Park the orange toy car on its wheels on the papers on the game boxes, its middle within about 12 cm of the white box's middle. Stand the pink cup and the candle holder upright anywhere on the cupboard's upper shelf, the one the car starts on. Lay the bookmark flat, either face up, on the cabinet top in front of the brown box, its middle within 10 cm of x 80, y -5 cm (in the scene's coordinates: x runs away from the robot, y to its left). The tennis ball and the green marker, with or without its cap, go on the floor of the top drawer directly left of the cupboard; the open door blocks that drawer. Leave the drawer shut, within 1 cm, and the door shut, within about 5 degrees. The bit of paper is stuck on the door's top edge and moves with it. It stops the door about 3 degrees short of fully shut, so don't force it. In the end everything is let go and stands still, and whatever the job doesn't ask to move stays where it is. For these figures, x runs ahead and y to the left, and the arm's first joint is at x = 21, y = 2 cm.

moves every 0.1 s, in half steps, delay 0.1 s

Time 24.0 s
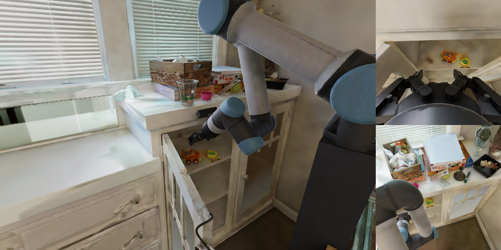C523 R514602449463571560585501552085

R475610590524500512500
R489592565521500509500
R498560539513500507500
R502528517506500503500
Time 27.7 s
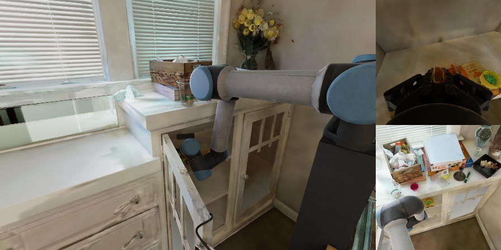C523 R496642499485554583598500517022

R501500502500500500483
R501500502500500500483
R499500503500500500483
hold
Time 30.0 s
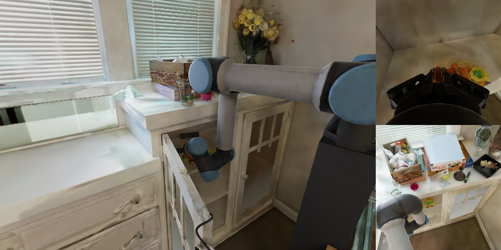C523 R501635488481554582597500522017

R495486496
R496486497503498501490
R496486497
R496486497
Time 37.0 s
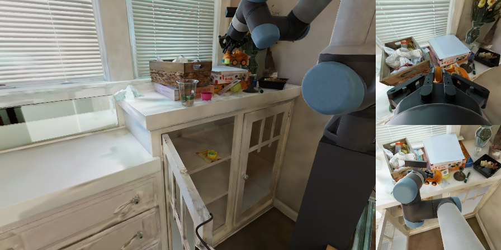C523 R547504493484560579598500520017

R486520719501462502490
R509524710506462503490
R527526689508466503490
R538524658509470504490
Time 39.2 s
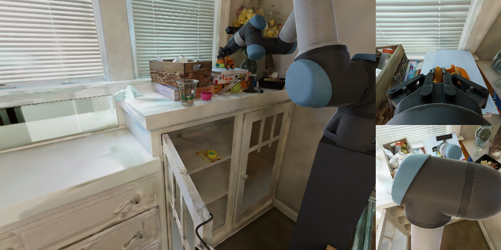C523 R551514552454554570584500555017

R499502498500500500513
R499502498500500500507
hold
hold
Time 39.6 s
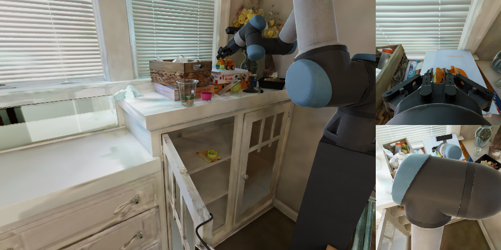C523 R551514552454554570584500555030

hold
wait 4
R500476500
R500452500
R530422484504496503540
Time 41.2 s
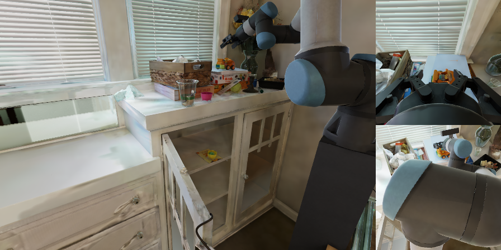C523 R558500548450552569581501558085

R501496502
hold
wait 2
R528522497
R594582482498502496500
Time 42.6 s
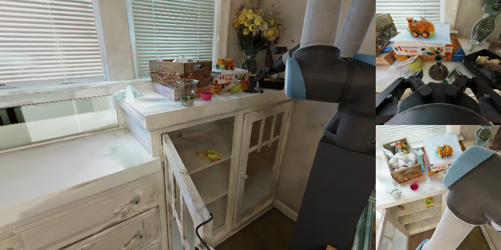C523 R606539525454556569583500555085

R497506499
R497506499
R497506499
R497506499
R499504498
hold
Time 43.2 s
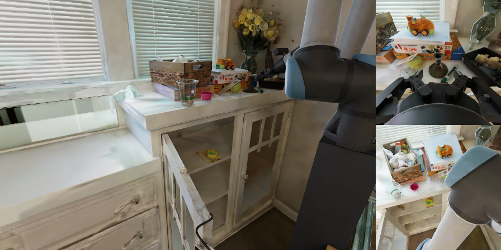C523 R606540524454556569583500555085

hold
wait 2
R493506508507502505488
R489514517512502510488
R485518524515500512488
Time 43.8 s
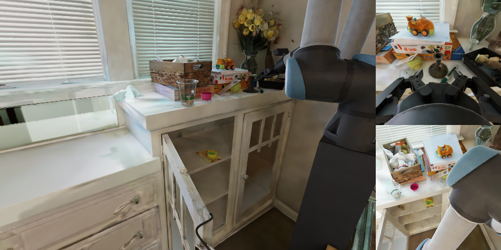C523 R606541525454554571584500555079

R490512516511500508500
R489510517511500508488
R487512518513500507488
R483518524516498510488
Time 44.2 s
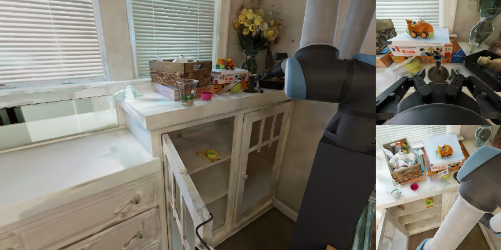C523 R604543528451545575584501554067

R490512515511500508500
R489510517508500507493
R487508518507500505493
R482514525509498504493
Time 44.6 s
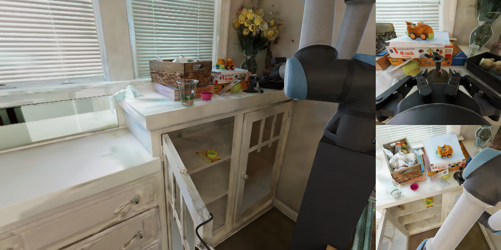C523 R602546531449537578584501554058

R488508515506500503500
R487506518
R486506521
R483510527
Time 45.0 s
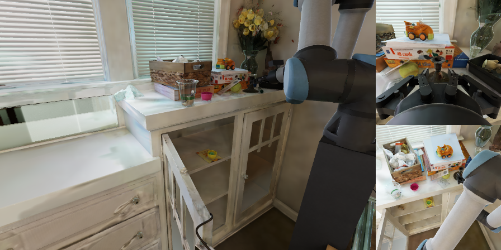C523 R600547535449534579584500554054

R489508517
R492504511
R495504507
R495502507500500500460
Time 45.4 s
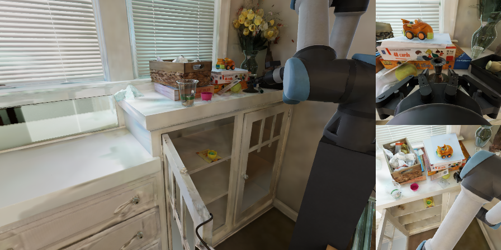C523 R598549538449534579584500554054

R497502504498500501460
R498500501500500500460
R500500500500500500461
R501498502500500500475
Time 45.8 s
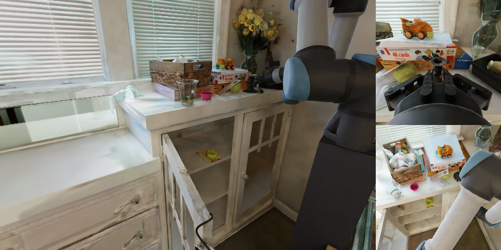C523 R597549539449534579584500554024

R501498502500500500478
R500498500500500500478
R500498500500500500478
hold
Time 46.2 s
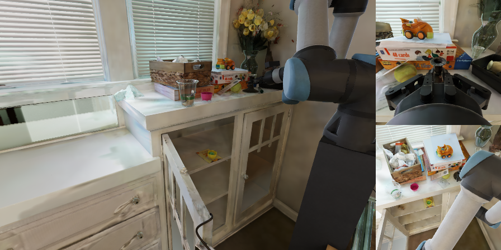C523 R597549539449534579584501554023

hold
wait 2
R479476500
R459454499
R486426473499506498490
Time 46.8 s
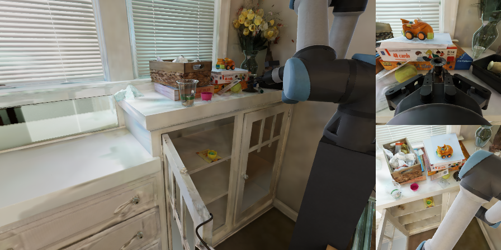C523 R595547539449534579584501554023

R528414449495514496490
R567408429493520495490
R574412430493520495490
R583416430494520497490
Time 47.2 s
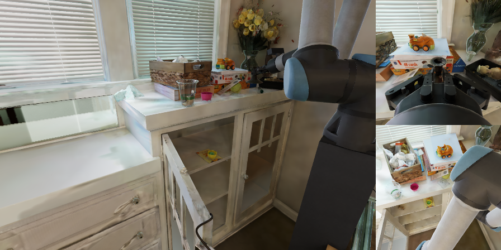C523 R600532530456538581588501547023

R584418431495522496490
R585420430493522495490
R585422430493522495490
R587420429493522495490
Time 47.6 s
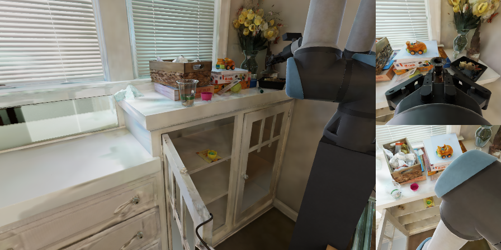C523 R614518517468543585594500535023

R587422429494522497490
R588422427492520497490
R586424428492520497490
R555448455496514497490
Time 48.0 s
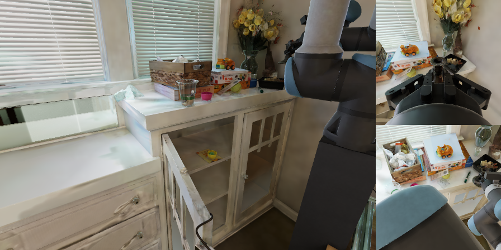C523 R630504504480548585597500522023

R524478481499506498490
hold
hold
hold
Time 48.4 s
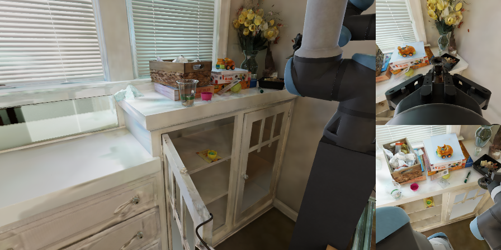C523 R635500500484549586598500518023

hold
R499506503
R489522508496502502490
R472546515490502503490
R454574520484504504490
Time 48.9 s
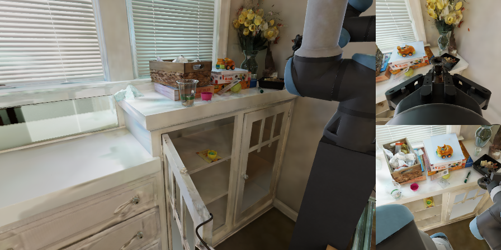C523 R634502501484550585598500518023

R438598524480506504490
R420618524478508505490
R400632516477508503490
R387642505478510500490
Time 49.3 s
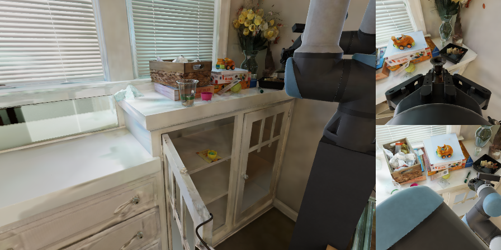C523 R622520504486560579599505513023

R376650488478514498490
R369652469482516496490
R364650447486516496490
R370642424492516493490
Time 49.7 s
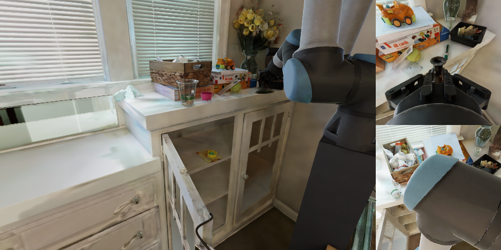C523 R600546502494569572600505504023

R380632405496518493490
R396616388503518492490
R413600376508516494490
R433582372512514493490
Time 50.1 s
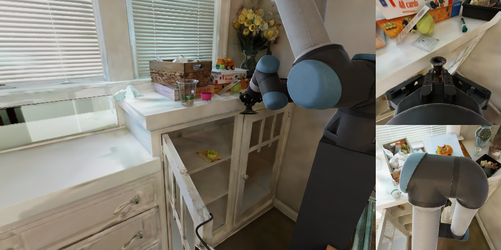C523 R579569485505570571600500493023

R452566374515512494490
R470550382516510496490
R484538396515508499490
R495526412513506500490
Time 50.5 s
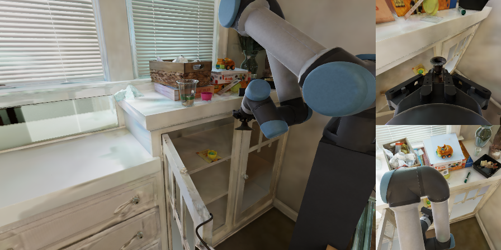C523 R571580463513563577599498485023

R500516435512504501490
R501508459507502501490
R501506481
R502504495
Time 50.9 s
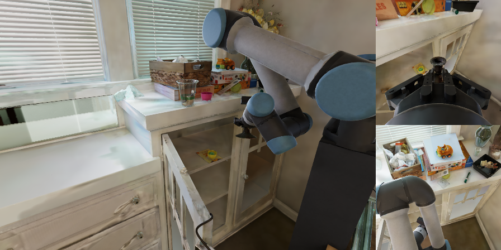C523 R570583452514558581598500482023

hold
hold
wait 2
R495506503
R479524516500494500490
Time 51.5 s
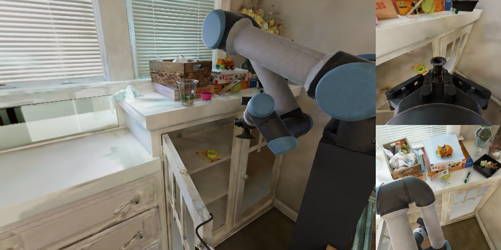C523 R570583452514558580598500482023

R457548534501488502490
R435574552500482504490
R415592567501480506490
R398606581501474506490
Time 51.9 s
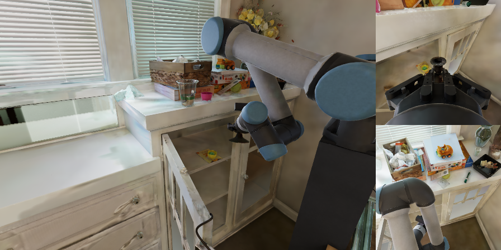C523 R562593458507557582599502490023

R385612592505470506490
R379616597507466505490
R377614601509466504490
R375608602511464503490
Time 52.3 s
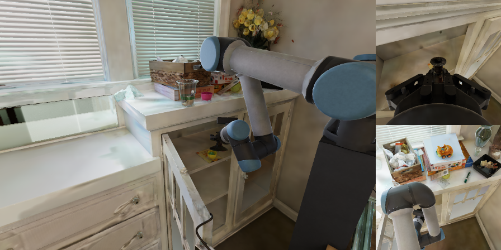C523 R541613475489554583599506510023

R377598601514464504490
R382590594515464503490
R393576585517466502490
R403564578516466501490
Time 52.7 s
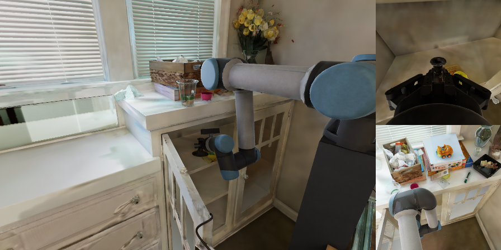C523 R518630493468546583594507533023

R417552566516470501490
R430540555515474499490
R444530543515480499490
R460520532511484499490
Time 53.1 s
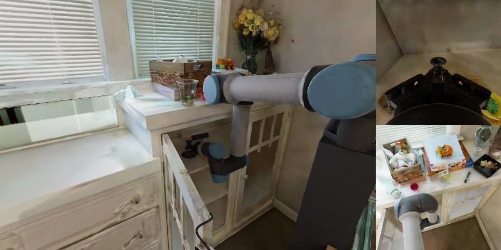C523 R503639505453537580587503550023

R476514519507490501490
R491506509
R499504503
hold
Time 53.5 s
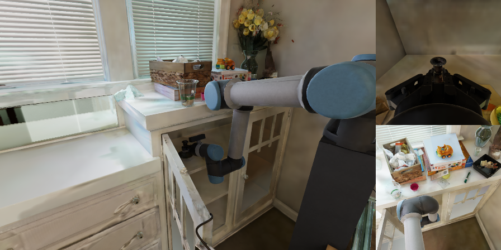C523 R499641508448533579584500555023

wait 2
R500510500
R500518500
R500518500
R500512500
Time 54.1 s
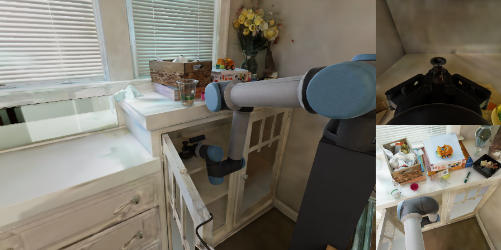C523 R499642508448533579584500555023

R500508500
R500508500
R500506500499500498532
R500504500499500498532
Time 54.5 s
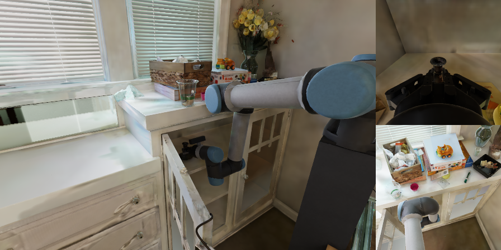C523 R499644508448534579584500555023

R500502500500500500532
R498498501500500500524
R500498500500500500513
hold
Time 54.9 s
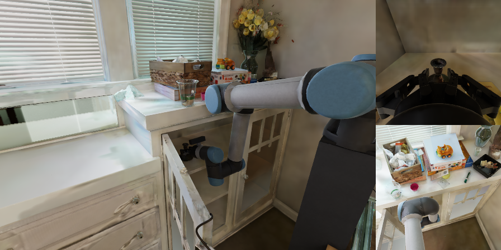C523 R499644508448534578584500555053

hold
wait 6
R516476474
R534452448
R548428423496500497500
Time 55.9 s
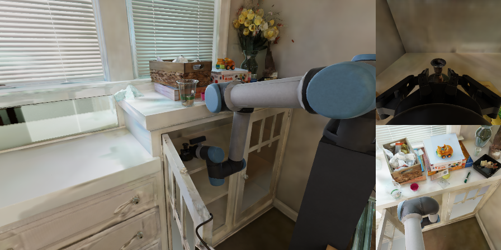C523 R501642505448534578584500555054

R548422419494500497500
R546416415490500494507
R543416414489500492507
R542414412486500491513
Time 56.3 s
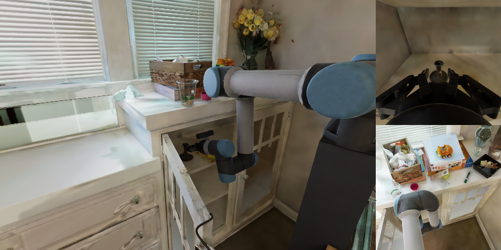C523 R509628490449539577584500555057

R542414412486500491507
R542410417487500493513
R542408421489500492507
R543404428489498492513
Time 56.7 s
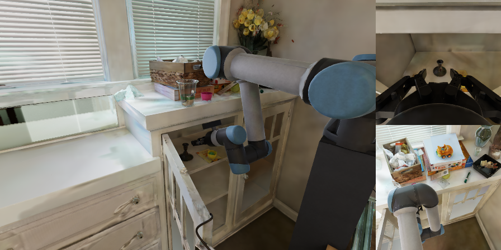C523 R517612475452548573584501555070

R544400434489496492507
R543392448489494492507
R544388459490494494500
R543382479493492495500
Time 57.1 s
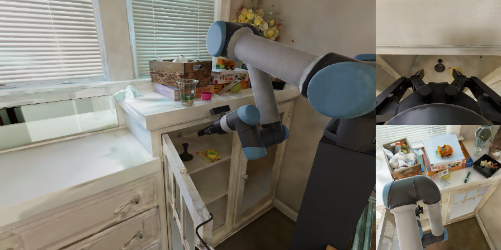C523 R525593463452555568582500557080

R543380491494490497500
R539380514496488497500
R535382524496488497500
R527384542499488498500
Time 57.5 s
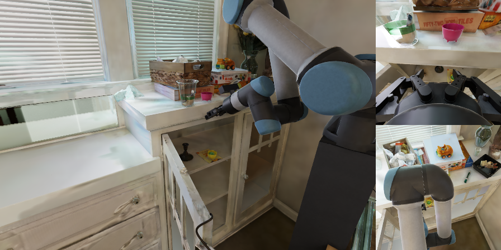C523 R533572463449559563578501562080

R522384550500488500500
R505390565504490503500
R492396572505492504500
R489436549504496503500
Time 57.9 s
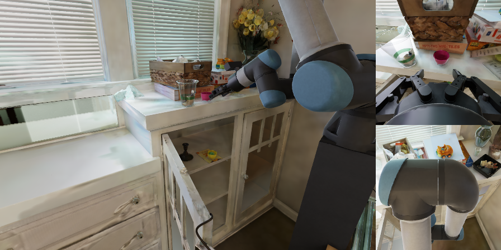C523 R535551473445558560574501567080

R497474520
hold
hold
R501504502
R501504502
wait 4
R494508505
R487516514
